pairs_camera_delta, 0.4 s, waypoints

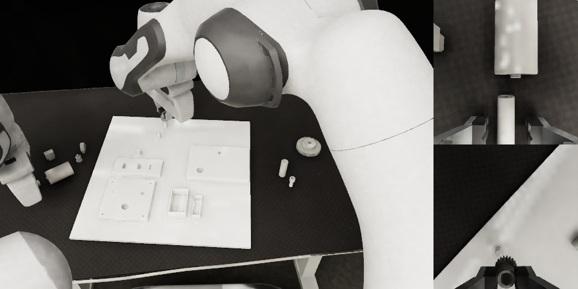R -135 -83 980, -4 70 71, 65 56 -52, 15. L -441 95 884, 1 69 73, 58 59 -56, 33. Camera 726, 0 -69 -73

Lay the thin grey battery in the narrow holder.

R: position x=-5 y=+3 z=+17 rotation rx=+1.4 ry=+2.2 rz=-0.7 grip=-15 | L: position x=+0 y=+1 z=+4 rotation rx=+0.0 ry=-0.4 rz=+0.1 grip=+2
